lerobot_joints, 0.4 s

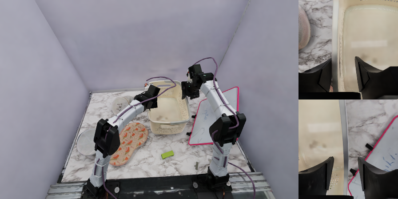R joints 8 117 124 -66 1 8, 466 -248 204, 49 4 -87, -2 -100 -6, 53. L joints -39 126 115 -39 -23 -31, 471 2 141, 71 -6 -70, -1 -100 7, 46. Camera -66 15 822, 65 -1 -76, -5 -100 -3
{"right_j1.pos": 7.6, "right_j2.pos": 117.2, "right_j3.pos": 123.6, "right_j4.pos": -66.2, "right_j5.pos": 1.2, "right_j6.pos": 8.4, "right_grip.pos": 58, "left_j1.pos": -39.4, "left_j2.pos": 125.5, "left_j3.pos": 115.3, "left_j4.pos": -39.0, "left_j5.pos": -23.0, "left_j6.pos": -31.1, "left_grip.pos": 50}

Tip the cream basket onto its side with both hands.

{"right_j1.pos": 7.6, "right_j2.pos": 125.4, "right_j3.pos": 128.6, "right_j4.pos": -69.1, "right_j5.pos": 0.8, "right_j6.pos": 7.5, "right_grip.pos": 58, "left_j1.pos": -37.3, "left_j2.pos": 134.2, "left_j3.pos": 134.8, "left_j4.pos": -59.7, "left_j5.pos": -16.1, "left_j6.pos": -33.1, "left_grip.pos": 50}
